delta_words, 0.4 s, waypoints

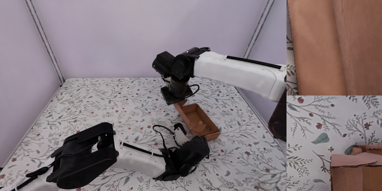R 122 423 470, 7 91 42, 94 -20 28, 1. L 223 540 352, 61 34 72, 50 -86 -2, 39. Camera 578, -1 64 77, 100 2 0

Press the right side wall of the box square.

R right 5 up 2 near 3 cw 1 tipright 1 close 1 L left 3 down 6 tipleft 2 close 1
